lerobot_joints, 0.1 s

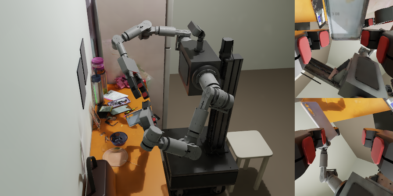R joints 5 86 146 38 -6 77 37, 375 75 268, -33 71 -62, -49 -69 -54, 106. L joints -116 -62 83 -92 -108 111 -47, 332 209 229, -15 -95 -28, 26 -31 91, 63. Camera 493 1561 1273, -8 -82 -56, -99 10 0
{"right_j1.pos": 5.4, "right_j2.pos": 85.9, "right_j3.pos": 146.1, "right_j4.pos": 38.5, "right_j5.pos": -6.0, "right_j6.pos": 77.3, "right_j7.pos": 36.6, "right_grip.pos": 100, "left_j1.pos": -115.7, "left_j2.pos": -61.7, "left_j3.pos": 83.3, "left_j4.pos": -91.8, "left_j5.pos": -108.1, "left_j6.pos": 111.2, "left_j7.pos": -47.1, "left_grip.pos": 59}

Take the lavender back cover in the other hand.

{"right_j1.pos": 5.4, "right_j2.pos": 85.3, "right_j3.pos": 146.9, "right_j4.pos": 40.8, "right_j5.pos": -5.3, "right_j6.pos": 74.1, "right_j7.pos": 35.3, "right_grip.pos": 100, "left_j1.pos": -114.7, "left_j2.pos": -61.8, "left_j3.pos": 81.6, "left_j4.pos": -90.9, "left_j5.pos": -109.2, "left_j6.pos": 111.1, "left_j7.pos": -46.5, "left_grip.pos": 49}
